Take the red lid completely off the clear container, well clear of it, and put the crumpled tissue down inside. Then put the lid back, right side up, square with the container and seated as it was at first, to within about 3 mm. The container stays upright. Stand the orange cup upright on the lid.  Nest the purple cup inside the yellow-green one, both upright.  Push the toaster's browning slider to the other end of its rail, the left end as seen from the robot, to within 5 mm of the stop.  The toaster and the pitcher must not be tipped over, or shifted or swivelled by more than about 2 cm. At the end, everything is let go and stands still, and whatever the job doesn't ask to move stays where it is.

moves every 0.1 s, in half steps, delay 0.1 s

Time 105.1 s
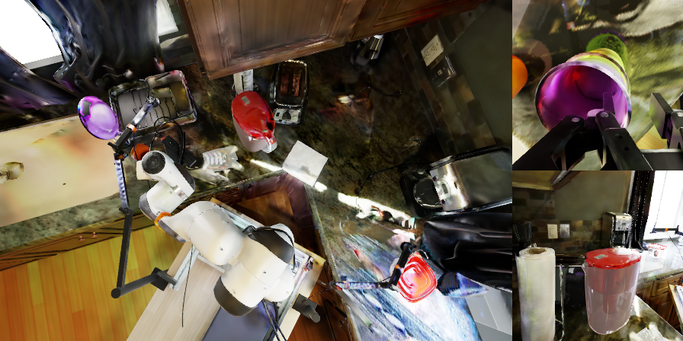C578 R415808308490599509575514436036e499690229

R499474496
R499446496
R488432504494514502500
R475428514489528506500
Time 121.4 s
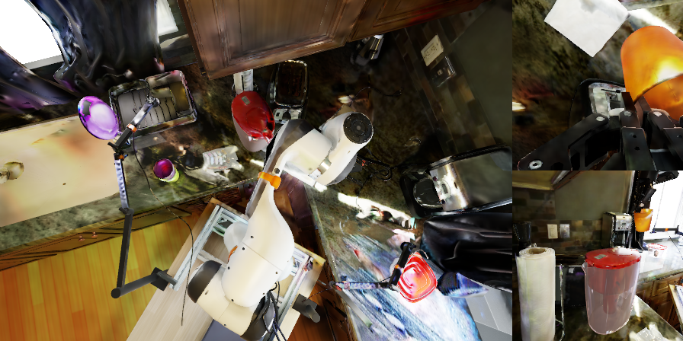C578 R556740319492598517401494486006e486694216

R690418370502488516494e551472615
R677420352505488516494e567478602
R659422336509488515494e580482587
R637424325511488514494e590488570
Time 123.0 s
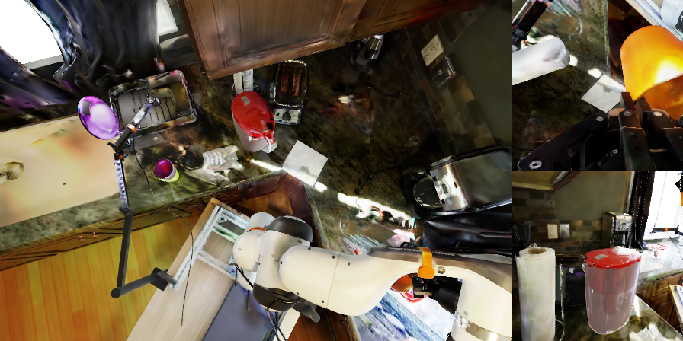C578 R603713225477594527404482480007e516690234

R505486514509490495494
R504488515509492495494
R504490515509492495494
R503490513510492497494
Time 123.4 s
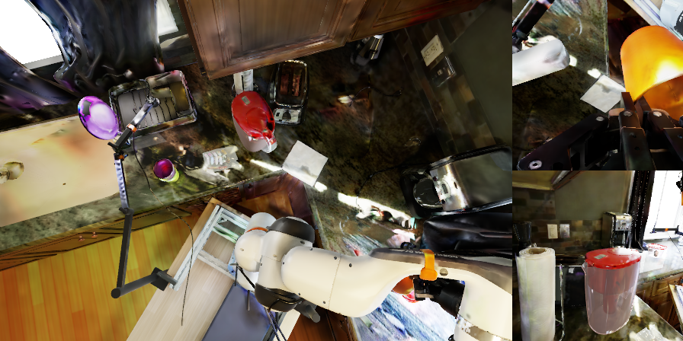C578 R603712225477594527404482479007e518691233

R502492509508492497494
R502496503506496498494
hold
hold
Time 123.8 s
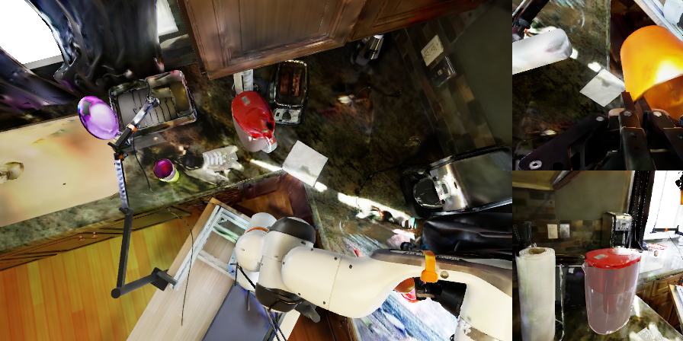C578 R603711226478593530404485476006e518691233

hold
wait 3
R521512484500502500494
R541524468502506499494
R561536455504508499494
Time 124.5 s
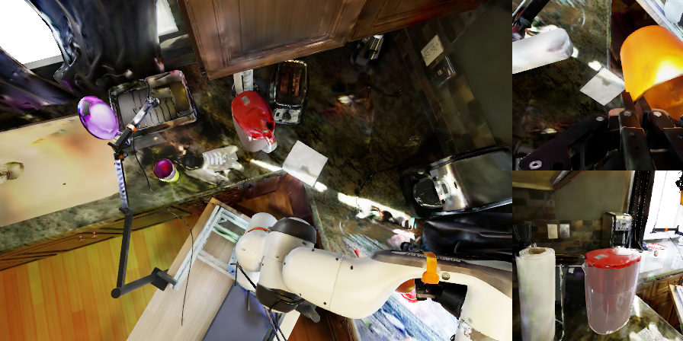C578 R604712225477593530404484476006e520691232

R578544447505510496494
R585548444505510496494
R570536456503508498494
R568534460502508496494
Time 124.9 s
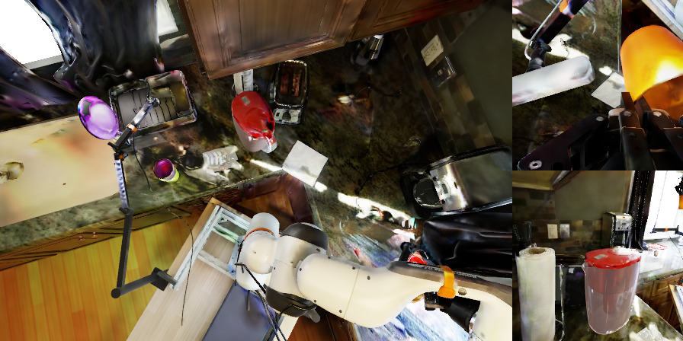C578 R614719218478591534403484480006e527693229

R570536460502508496494
R575540457502510493494
R563534464501508494494
R566540464502508496494
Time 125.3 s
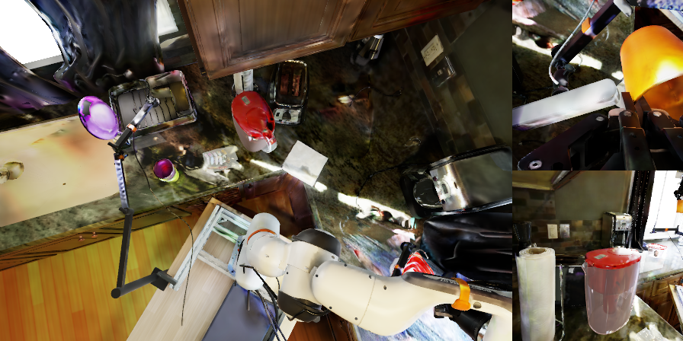C578 R623725213480591536402485484006e534696226

R568544467502508496494
R577552465501508494494
R563542471499508496494
R564548475499508496494
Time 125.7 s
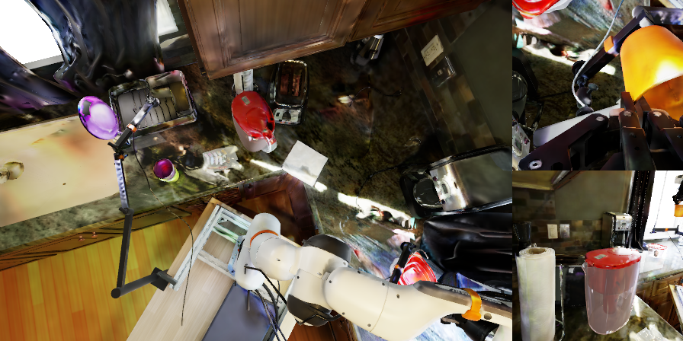C578 R631732208482590539402486487006e541700223

R567552478499508496494
R572560479499510496494
R558548483500508497494
R557556489499508498494
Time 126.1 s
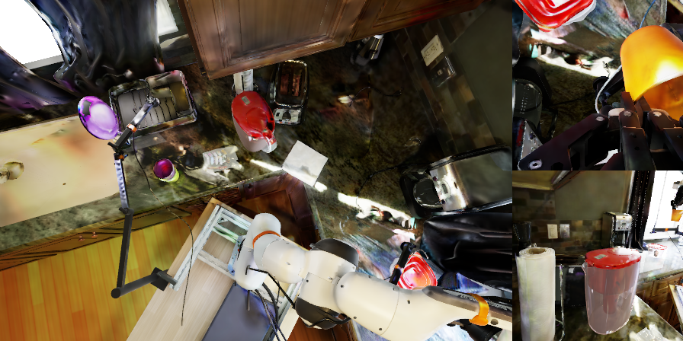C578 R639741205484590540401487489006e546703221

R558562493499510498494
R563570496499510498494
R553556499499510498494
R550562509497508500494
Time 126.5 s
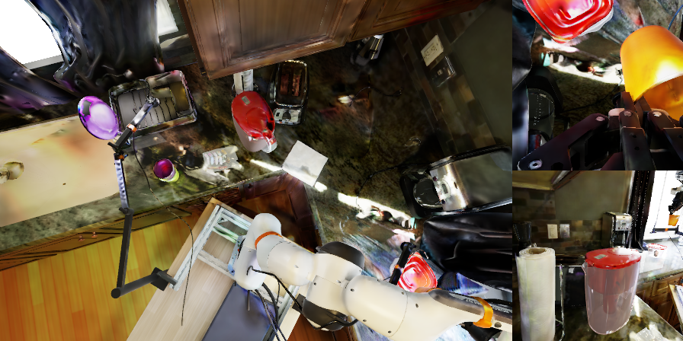C578 R646750203485590542401487491006e551707219

R551568516496508498494
R552576525494510499494
R540564525496508501494
R536568527497510502494
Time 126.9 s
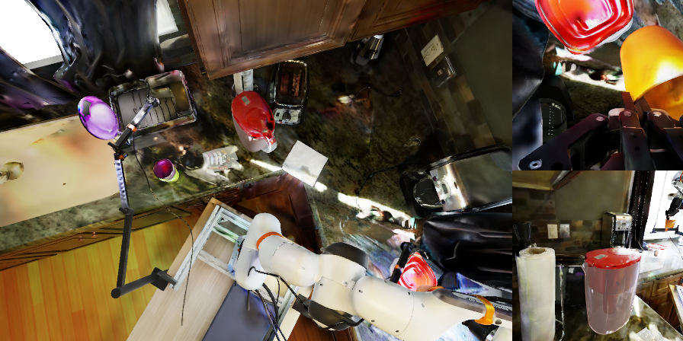C578 R653760204486590541401488493006e554710218

R538572526498510501494
R542582528498510501494
R534568527498510501494
R531570527496510501494
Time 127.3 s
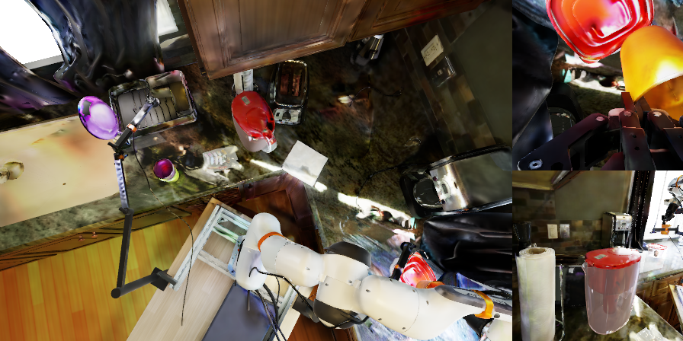C578 R659771206486589542401487494006e557713219

R527566525496510501494
R524562524496508501494
R520556522496508501494
R518550519497508500494
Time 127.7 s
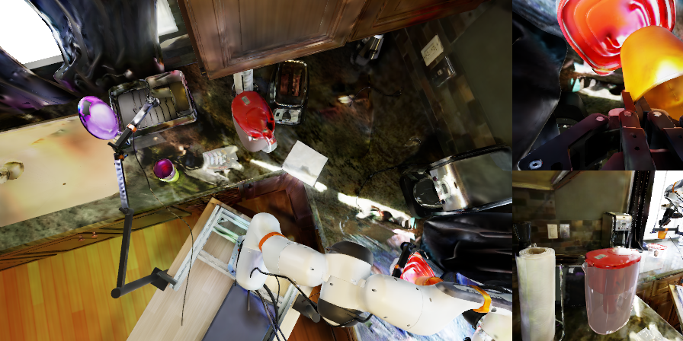C578 R662780208486590542401487496006e560715219

R512542519497508500494
R508534517498506501494
R502528516496506501494
R504526515496506501494
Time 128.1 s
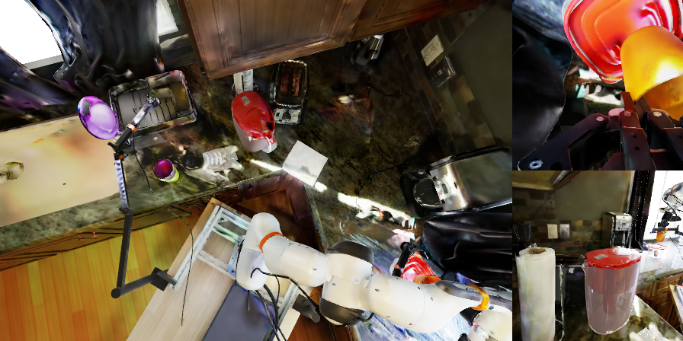C578 R664785208487589543401487497006e561716219

R502526516496506501494
R502526516
R501526514
R501520514
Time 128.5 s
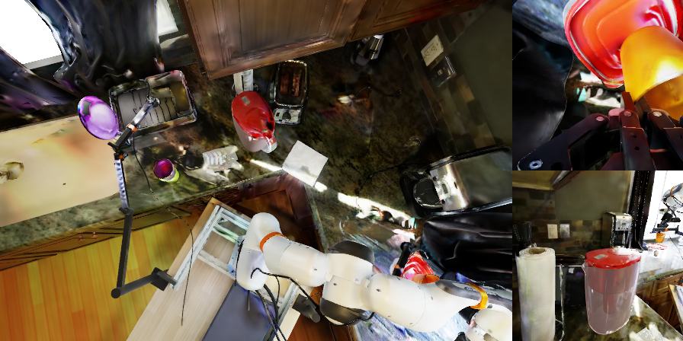C578 R664787208487590543401486497006e561717219

R501514514
R501510514
R501508514
R501508514
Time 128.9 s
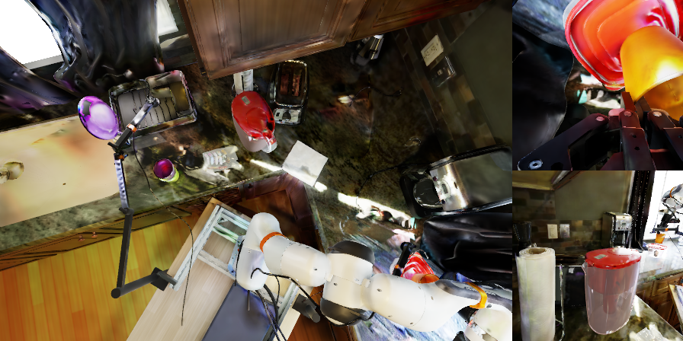C578 R664788208487589543401486498006e562717220

R501508514
R497506512
R495500509
R491496502
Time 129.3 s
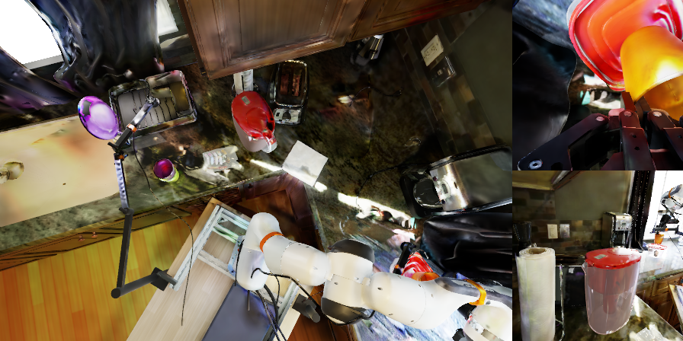C578 R665790211487590542401486499006e562716220

R492492496
R492494493
R495498494
hold
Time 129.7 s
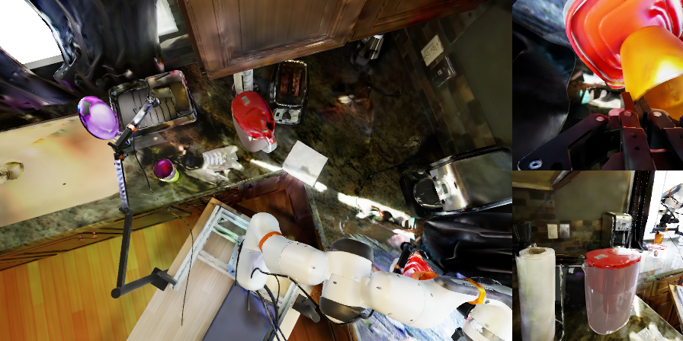C578 R664789210488590542401486500006e561715221

hold
R503504500
hold
hold
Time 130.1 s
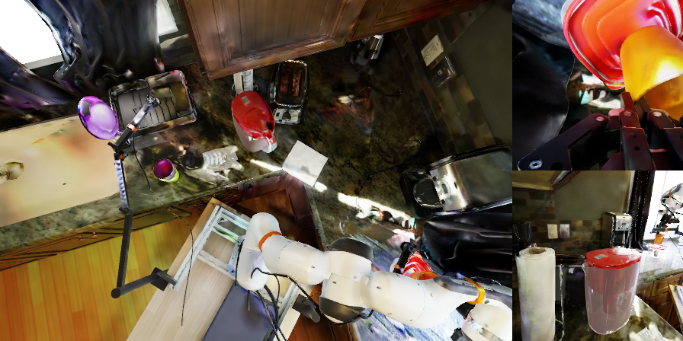C578 R664789211488590542401486500006e560715221

R502502496
R502502496
R502502496
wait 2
R503514498
R502524496
R502530496500496500494
R500532497
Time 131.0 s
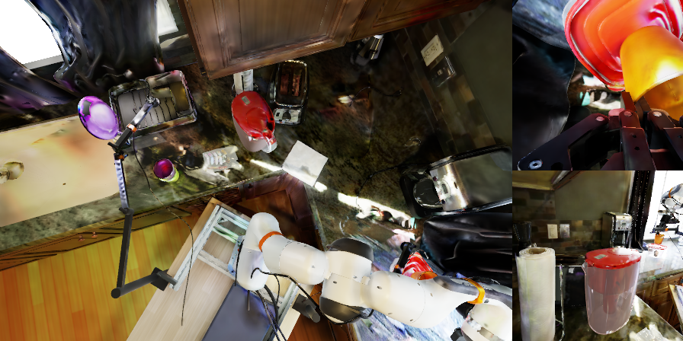C578 R664791210488590541401486501006e561715221

R500526500
R500524500
R498522501
R497522500
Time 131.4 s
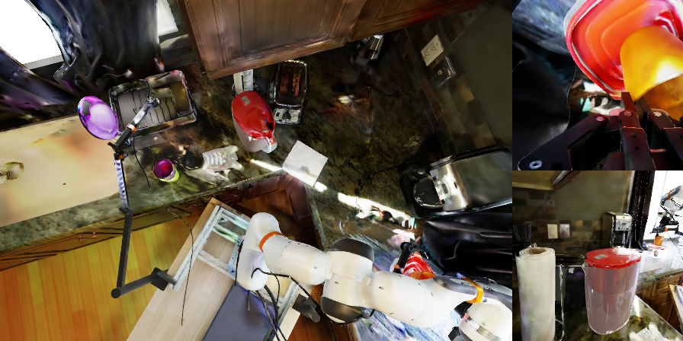C578 R664794210487590541401486500006e562716221

R497520500
R497514500
R498508501
R498506501
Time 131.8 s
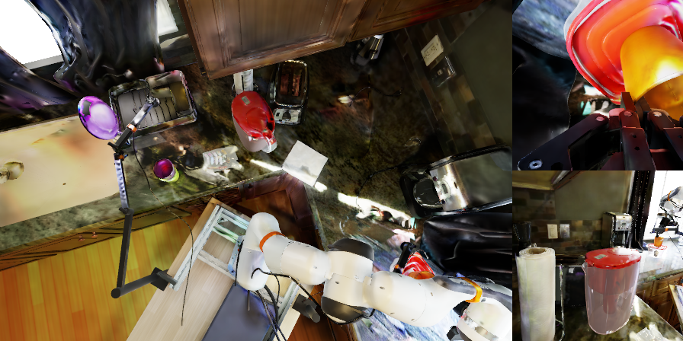C578 R664796210487590541401486500006e562716221

R498506501
R498506501
R498506501
R498506501
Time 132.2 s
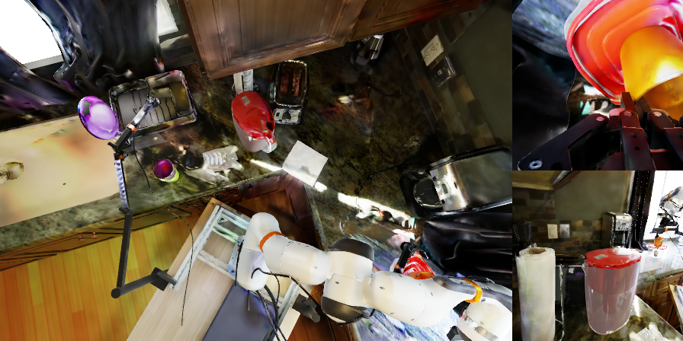C578 R664796210487590541401486499006e562716221

R498506501
R498506501
R498506501
R498506501
R498506501
R498506501
R498506501500500500530
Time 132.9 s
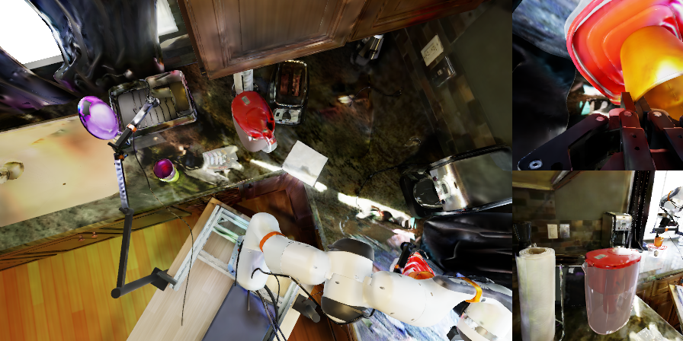C578 R664796210487590541401486498006e562716221

R498506501500500500530
R498504501500500500527
R498494501500502500518
R503486500502502499508
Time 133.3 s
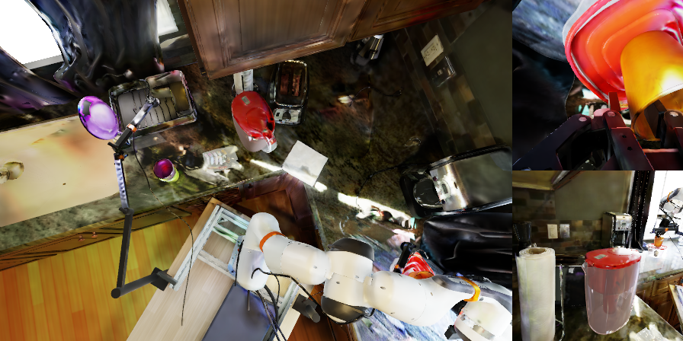C578 R664799210487590541401486498036e562716221

R503484500
R503484500
R503484500
R502488499
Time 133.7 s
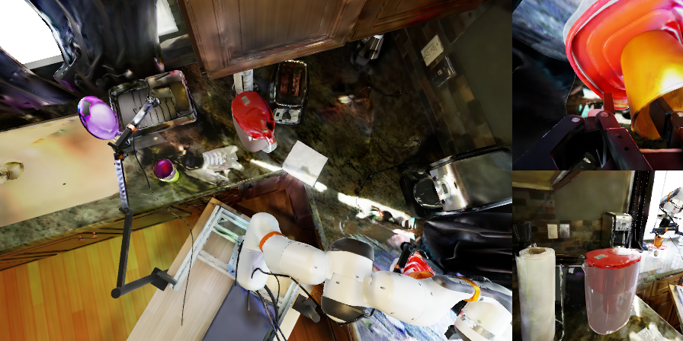C578 R664798210487590541401487498036e562716221

R500492500
hold
hold
R500478503
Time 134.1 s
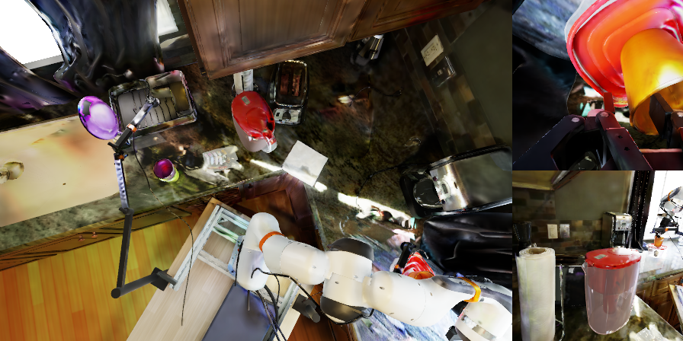C578 R664797209488590541401487499036e561716221

R501454504
R501416504501500502526
R502384503500502500526
R502382503500502500540
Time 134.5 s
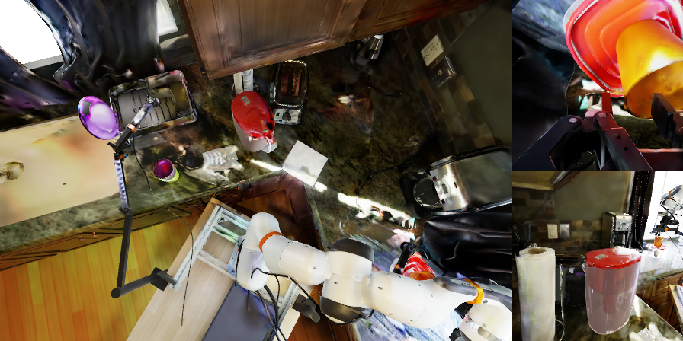C578 R664788210487590541401487498049e561715221

R501392502500502500539
R501434502500502503530
R504472502500502503520
R506498501500502503511
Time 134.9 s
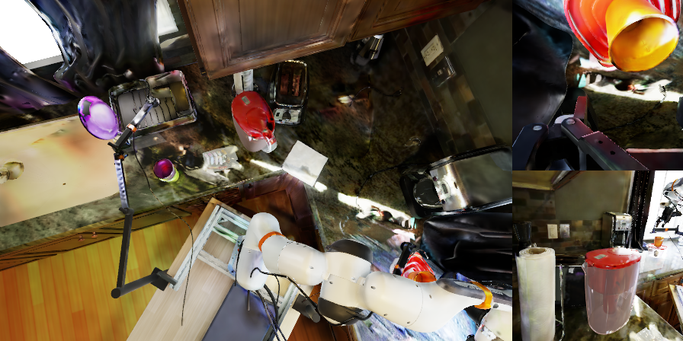C578 R663773210488590541401488499087e559714220

R506510501
R506512501
R506510501
R506508501
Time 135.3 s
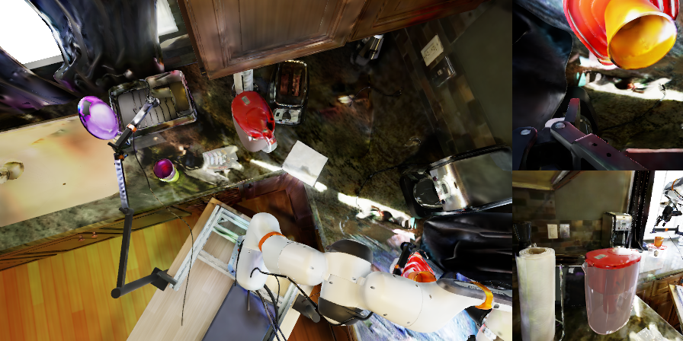C578 R664774210488590541401487499088e560715220

R506504501
hold
hold
hold
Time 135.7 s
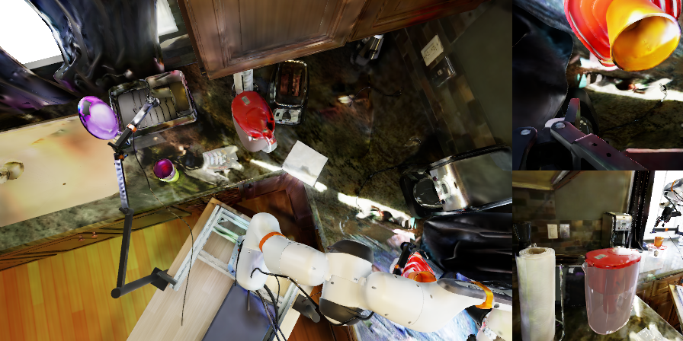C578 R664775210488590541401487499088e561716220

hold
hold
hold
hold
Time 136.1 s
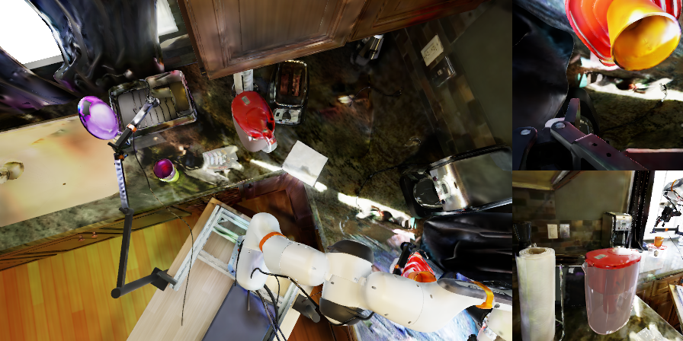C578 R664774210488590541401487499088e561716220

hold
hold
hold
hold
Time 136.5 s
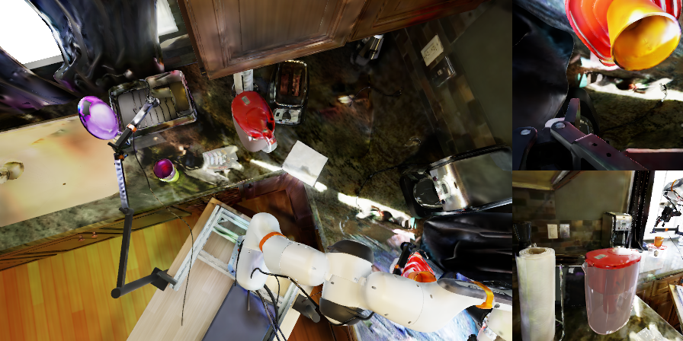C578 R664774210488590541401487499088e561716220

hold
hold
hold
hold
